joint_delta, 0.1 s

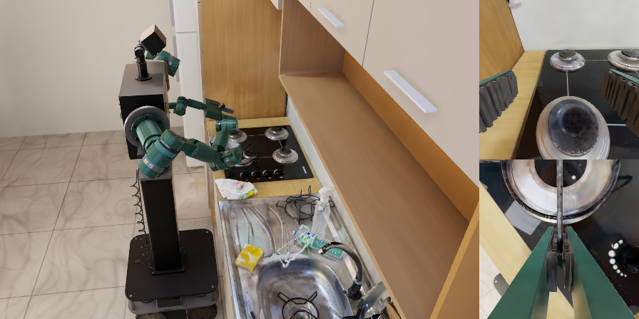R joints -44 113 33 -52 20 71 22, 319 153 44, 23 34 -91, 80 -60 -2, 5. L joints 116 97 -92 -120 27 29 -24, 363 481 134, 92 2 -38, 2 -100 -1, 80. Camera 124 -1615 1273, 11 82 -56, 99 -13 0

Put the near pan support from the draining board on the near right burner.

R500500500500501501501495
